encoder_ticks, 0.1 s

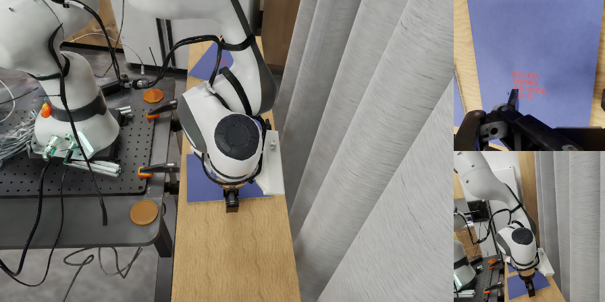R joints -31 18 1 -144 33 146 118, 358 -169 42, -2 35 -94, 3 -94 -35, 88. Camera 340 -615 748, 2 62 -79, 100 -3 0
1694,2257,2056,410,2422,3714,3387,88

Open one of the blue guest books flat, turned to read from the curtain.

1695,2264,2063,409,2429,3730,3370,88
